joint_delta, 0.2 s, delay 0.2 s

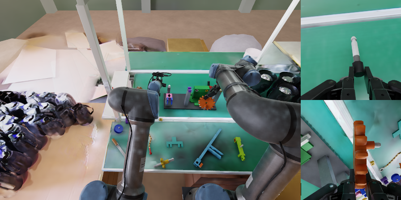R joints -100 -111 -89 -84 121 107, 558 -333 192, -10 54 -83, -83 41 37, 15. L joints -99 -144 -85 10 90 -1, 839 -39 43, 77 -13 -62, -17 -99 0, 18. Camera -85 -1 914, 65 2 -76, 3 -100 -1

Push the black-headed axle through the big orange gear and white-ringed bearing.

R509481517523496455485 L500500500500500500482
